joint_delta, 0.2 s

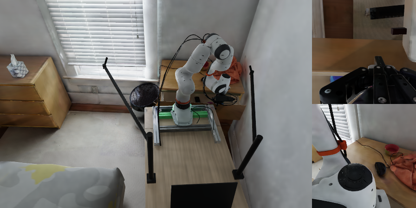R joints -82 25 7 -156 -18 180 -53, 130 -354 -52, 3 0 -100, 9 100 1, 0. Camera -1206 252 1310, 71 -2 -71, -3 -100 0

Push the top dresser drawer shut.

R513531546535525519536501
